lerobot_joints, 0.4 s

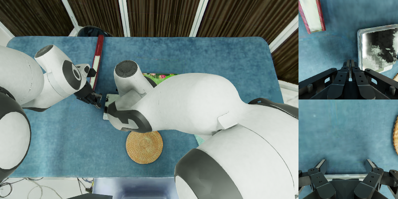R joints 24 34 11 -117 -12 150 88, 475 98 14, 0 1 -100, -100 -3 0, 76. L joints 4 22 3 -132 -30 137 -8, 462 257 28, -17 -34 -93, -6 -93 35, 1. Camera 183 3 829, 38 3 -92, 10 -99 1
{"right_j1.pos": 24.2, "right_j2.pos": 33.7, "right_j3.pos": 11.5, "right_j4.pos": -117.4, "right_j5.pos": -12.5, "right_j6.pos": 150.1, "right_j7.pos": 88.0, "right_grip.pos": 90, "left_j1.pos": 3.8, "left_j2.pos": 22.4, "left_j3.pos": 2.9, "left_j4.pos": -131.9, "left_j5.pos": -29.7, "left_j6.pos": 137.5, "left_j7.pos": -7.8, "left_grip.pos": 1}

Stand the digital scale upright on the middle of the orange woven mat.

{"right_j1.pos": 26.0, "right_j2.pos": 34.5, "right_j3.pos": 11.6, "right_j4.pos": -115.1, "right_j5.pos": -12.3, "right_j6.pos": 148.7, "right_j7.pos": 89.9, "right_grip.pos": 89, "left_j1.pos": 2.8, "left_j2.pos": 21.6, "left_j3.pos": 1.4, "left_j4.pos": -132.6, "left_j5.pos": -30.1, "left_j6.pos": 138.2, "left_j7.pos": -9.9, "left_grip.pos": 0}
